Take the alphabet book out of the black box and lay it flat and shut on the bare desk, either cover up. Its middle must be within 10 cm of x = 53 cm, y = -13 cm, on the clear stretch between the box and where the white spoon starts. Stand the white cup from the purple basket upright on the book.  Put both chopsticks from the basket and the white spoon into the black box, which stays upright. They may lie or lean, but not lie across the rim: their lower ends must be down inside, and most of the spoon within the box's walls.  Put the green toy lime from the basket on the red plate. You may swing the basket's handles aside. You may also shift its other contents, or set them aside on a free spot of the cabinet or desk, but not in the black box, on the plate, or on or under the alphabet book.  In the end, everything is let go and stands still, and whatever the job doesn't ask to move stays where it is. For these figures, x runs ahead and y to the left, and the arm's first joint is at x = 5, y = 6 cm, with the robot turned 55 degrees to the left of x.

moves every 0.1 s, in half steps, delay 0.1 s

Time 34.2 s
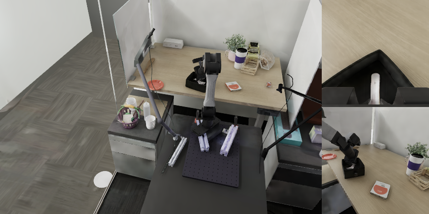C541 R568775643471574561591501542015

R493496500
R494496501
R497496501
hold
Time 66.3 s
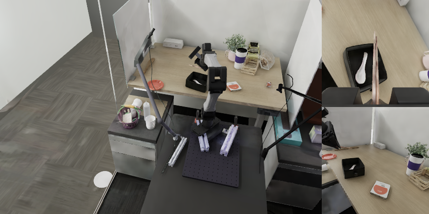C541 R576734614495568573569450552009

R522592478489514505491
R505596489491508503491
R499584483488504504491
R498588482486504503491
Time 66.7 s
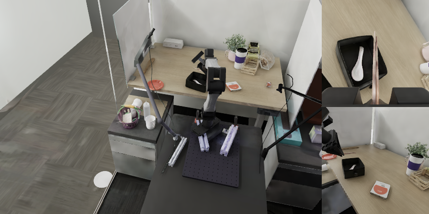C541 R579743614497568573572451549009

R496586488488504504491
R496594485486504503491
R494584479483504503491
R494576479483502503491
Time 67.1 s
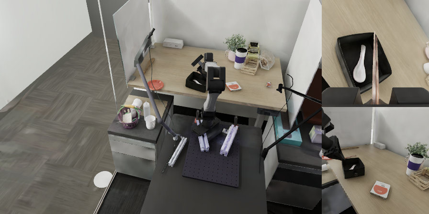C541 R579750615497568574572450548009

R497568483486502503491
R495568482486502503491
R493570478484502502491
R493568478484502502491
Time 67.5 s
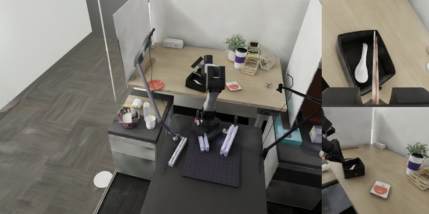C541 R579753616497568574572450548009

R494566479486502503491
R496564478486502503491
R496562478486502503491
R494556477486502503491
